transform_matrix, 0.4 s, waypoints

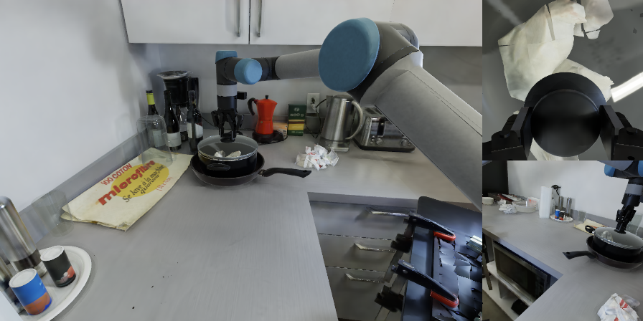R 851 -135 174, 0 0 -100, -98 -19 0, 43. Camera 276 533 504, 54 -71 -45, -79 -61 1
matrix: 0.188 -0.982 0.001 0.851 -0.982 -0.188 0.002 -0.135 -0.001 -0.001 -1.000 0.174; gripper: 0.043

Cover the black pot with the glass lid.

matrix: 0.188 -0.982 0.002 0.851 -0.982 -0.188 0.000 -0.134 0.000 -0.002 -1.000 0.168; gripper: 0.003
